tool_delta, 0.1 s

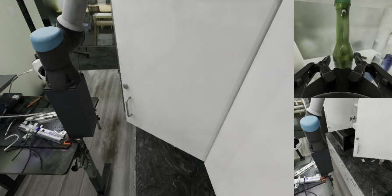R 325 138 632, 95 23 -21, -22 0 -98, 74. Camera 1037, 0 64 77, 100 0 0

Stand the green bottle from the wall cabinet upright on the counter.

R496501508500499500496
